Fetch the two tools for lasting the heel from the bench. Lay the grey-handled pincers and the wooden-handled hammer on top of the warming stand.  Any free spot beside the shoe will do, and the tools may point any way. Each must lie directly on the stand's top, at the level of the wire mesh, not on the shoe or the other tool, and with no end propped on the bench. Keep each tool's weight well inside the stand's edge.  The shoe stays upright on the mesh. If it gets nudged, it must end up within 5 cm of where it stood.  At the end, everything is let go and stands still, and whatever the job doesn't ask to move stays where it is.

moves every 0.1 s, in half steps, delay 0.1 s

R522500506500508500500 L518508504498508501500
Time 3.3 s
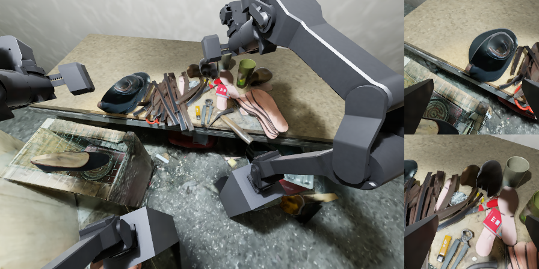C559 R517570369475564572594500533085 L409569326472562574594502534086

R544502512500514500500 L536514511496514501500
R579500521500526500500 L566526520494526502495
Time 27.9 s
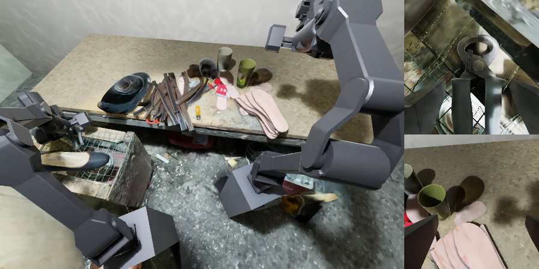C559 R571570372521564574596500473085 L355646342468587536583507556063

hold
hold
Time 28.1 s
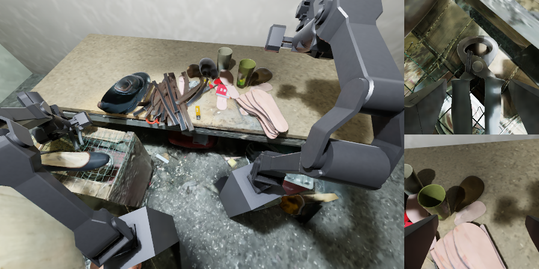C559 R571570372521564574596500473085 L355646342468587537583507556061

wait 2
L499480498
L500460500
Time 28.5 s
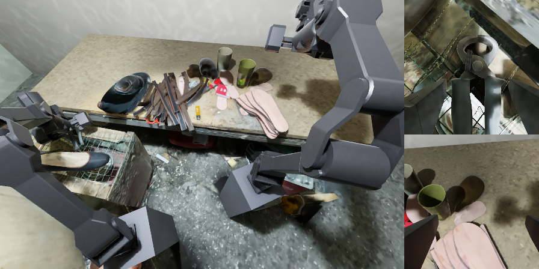C559 R571570372521564574596500473085 L355646342468588536583507556061

L504424495
L510404487
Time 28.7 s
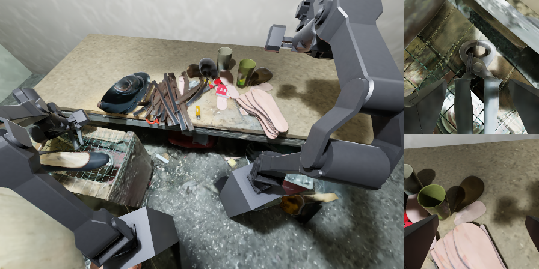C559 R571570372521564574596500473085 L355641342468588536583507556061

L511402482
L511410482
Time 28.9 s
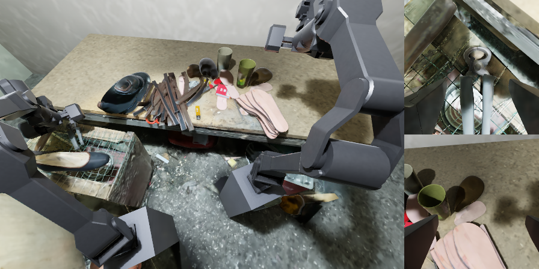C559 R571570372521564574596500473085 L356631340468587536582507556061

L512436486
L508456491
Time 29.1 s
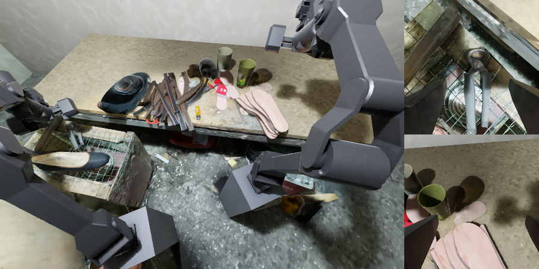C559 R571570372521564574596500473085 L357622339468587536582507556061

L504482495
L502494499
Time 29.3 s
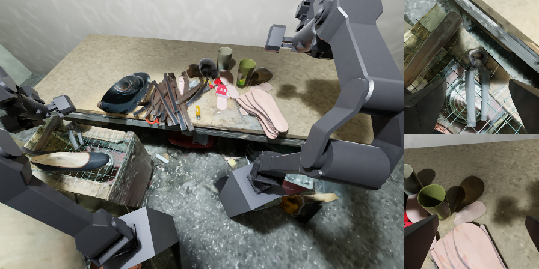C559 R571570372521564574596500473085 L357619338468587536582507556061

hold
hold
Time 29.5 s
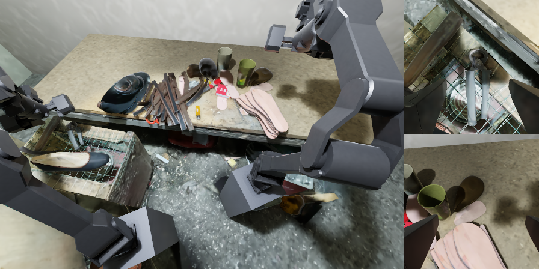C559 R571570372521564574596500473085 L357618338468587536582507556061

hold
hold
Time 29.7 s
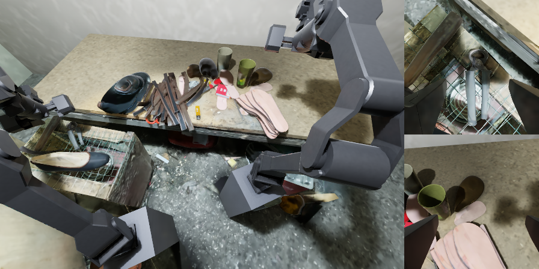C559 R571570372521564574596500473085 L357618338468587536582507556061

hold
hold
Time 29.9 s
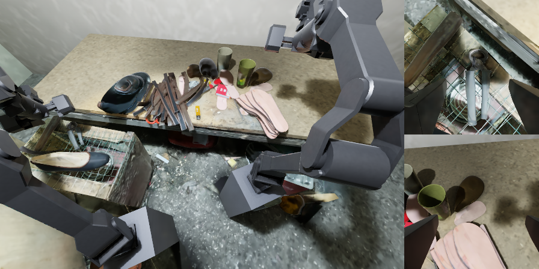C559 R571570372521564574596500473085 L357618338468587536582507556061

hold
hold
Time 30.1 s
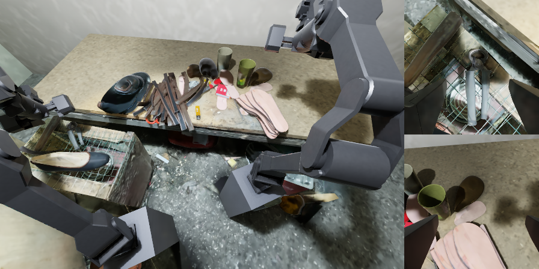C559 R571570372521564574596500473085 L357618338468587536582507556061

hold
hold
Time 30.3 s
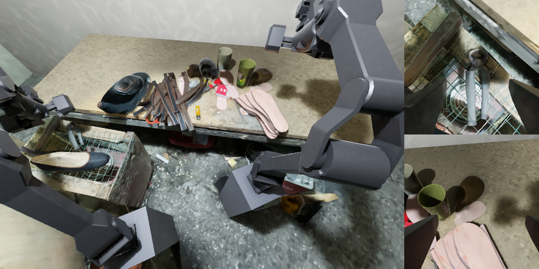C559 R571570372521564574596500473085 L357618338468587536582507556061

hold
hold
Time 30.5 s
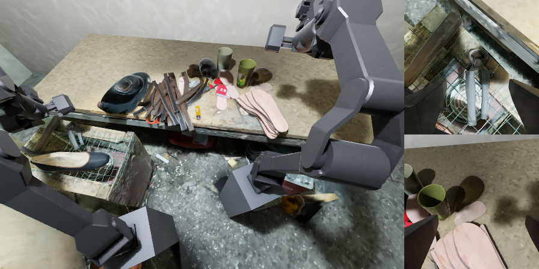C559 R571570372521564574596500473085 L357618338468587536582507556061

done
